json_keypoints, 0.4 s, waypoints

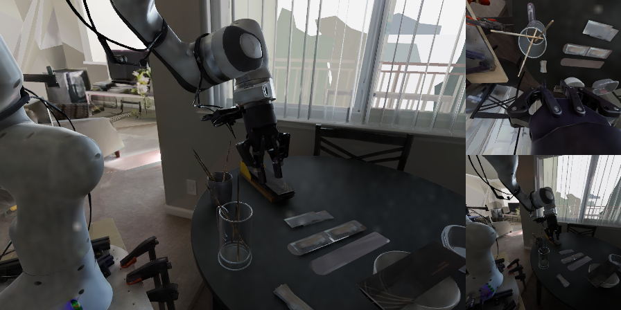R 437 -89 270, -2 -37 -93, 100 -6 0, 43. Camera 52 -504 562, 51 76 -39, 83 -56 1
{"arm": {"points": [439.2, -44.4, 381.1, 405.8, -87.0, 269.5, 468.3, -90.5, 269.7]}}

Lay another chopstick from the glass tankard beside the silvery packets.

{"arm": {"points": [389.3, -35.9, 401.9, 359.1, -78.1, 289.3, 419.1, -93.6, 296.3]}}
